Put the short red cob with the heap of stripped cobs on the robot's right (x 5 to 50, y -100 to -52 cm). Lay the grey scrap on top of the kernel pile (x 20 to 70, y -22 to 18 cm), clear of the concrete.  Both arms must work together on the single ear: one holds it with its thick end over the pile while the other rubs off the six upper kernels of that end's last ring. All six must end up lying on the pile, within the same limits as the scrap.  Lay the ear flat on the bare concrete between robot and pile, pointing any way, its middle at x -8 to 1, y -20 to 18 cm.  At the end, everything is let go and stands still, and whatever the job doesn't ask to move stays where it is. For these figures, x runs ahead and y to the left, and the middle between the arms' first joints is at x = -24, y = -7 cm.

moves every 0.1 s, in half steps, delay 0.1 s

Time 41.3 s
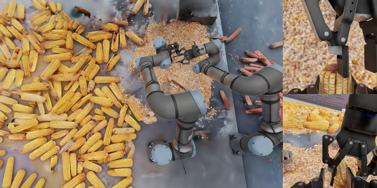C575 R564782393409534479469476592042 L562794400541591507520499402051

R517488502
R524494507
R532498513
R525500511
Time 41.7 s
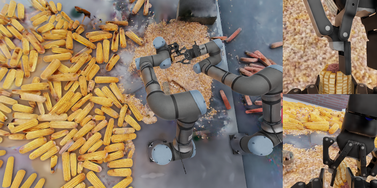C575 R565780393409534478469476592042 L562794400541591507520499402051

R518502508
R511502504
R506500501
hold
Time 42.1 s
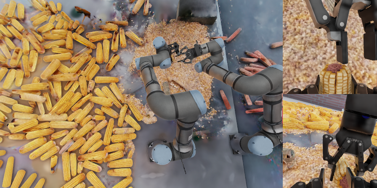C575 R568780394409534478469477592042 L562794400541591508520499402051

hold
hold
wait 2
R490510500530490507500
R482520502560478513500
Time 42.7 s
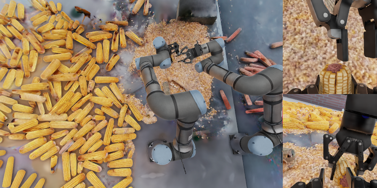C575 R568780394409534478469476592042 L562794400541591508520499402051

R478524503560478511500
R476526501547484510500
R478524501528490506500
R478520501515494503500
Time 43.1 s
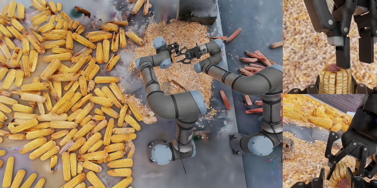C575 R566782394409535479464456582042 L562794400541591508520499402051

R485518497506498501500
R492516492
R497516488
R503516485
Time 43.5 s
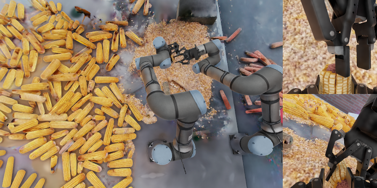C575 R564784394409535479463452580042 L562794400541591508520499402051

R505510487
R503504487
R504500489
R502496489
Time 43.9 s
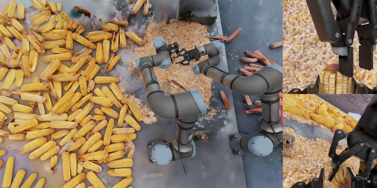C575 R565784392409535479463452579042 L562794399541591507520499402051

R500496490
R500494490
R503496497509496502500
R510494506517494504500
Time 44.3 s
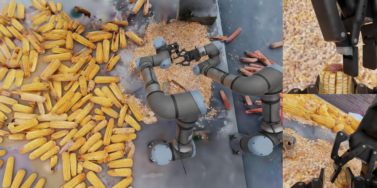C575 R565784391409535479463452580042 L562794400541591507520499402051

R507502511517494504500
R504508516513494503500
R497510513507496503500
R490514510
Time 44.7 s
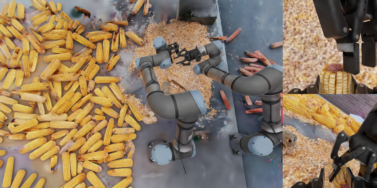C575 R566783392409535479462446575042 L562794400541591507520499402051

R493518504
R496518499
R501518494
R504518491
